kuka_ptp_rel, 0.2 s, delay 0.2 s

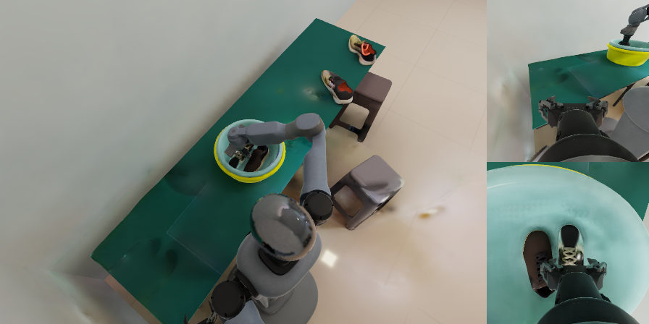R joints -148 -41 95 86 1 -30 -61, 540 -347 54, 16 -22 -96, 98 16 12, 98. L joints 161 -85 -71 -131 -33 -18 37, 92 334 124, 78 -21 -59, -27 -96 -1, 103. Camera -35 185 1388, 34 -33 -88, -69 -72 0

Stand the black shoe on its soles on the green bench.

R: PTP_REL {A1 0.03, A2 0.02, A3 0.08, A4 -0.03, A5 -0.03, A6 -0.04, A7 0.04}
R: GRIP(92.6)
